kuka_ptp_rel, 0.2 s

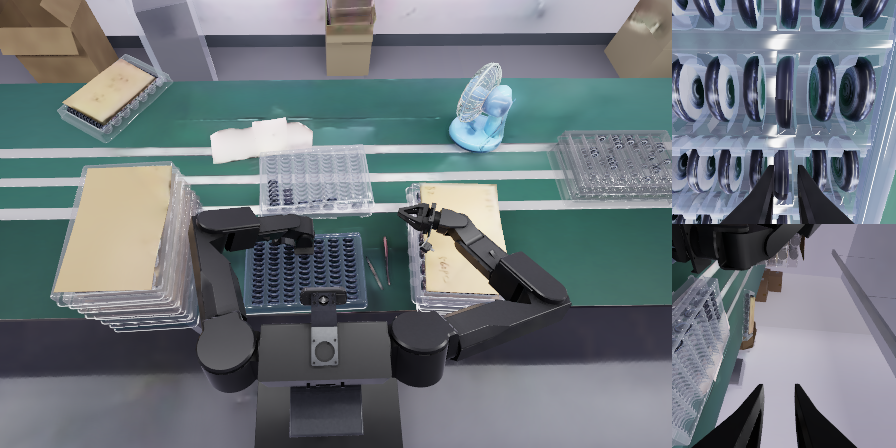R joints -55 67 79 -92 19 -25 -46, 428 -241 307, 29 96 -1, -9 3 100, 20. L joints 73 -18 -113 77 -113 20 63, 425 73 46, 0 9 -100, 100 3 0, 15. Camera -145 -7 1360, 46 -3 -89, -4 -100 1

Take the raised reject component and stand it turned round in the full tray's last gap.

R: GRIP(21.1)
L: PTP_REL {A1 1.54, A2 -0.48, A3 0.34, A4 1.42, A5 1.30, A6 0.00, A7 1.20}
L: GRIP(14.1)
